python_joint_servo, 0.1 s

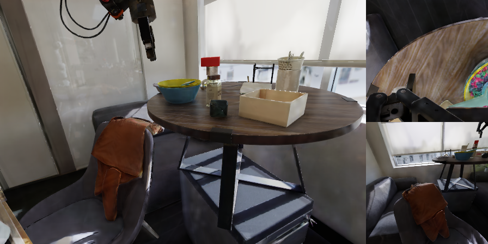R joints -18 -7 2 -106 -9 101 36, 503 -183 168, -2 -17 -99, 75 65 -12, 89. Camera 73 -610 186, 75 56 -36, 58 -81 -5
arm.servo_j([-0.316, -0.123, 0.042, -1.857, -0.161, 1.766, 0.626])
arm.gripper.move(0.089)

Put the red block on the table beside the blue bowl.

arm.servo_j([-0.337, -0.020, 0.025, -1.716, -0.168, 1.768, 0.686])
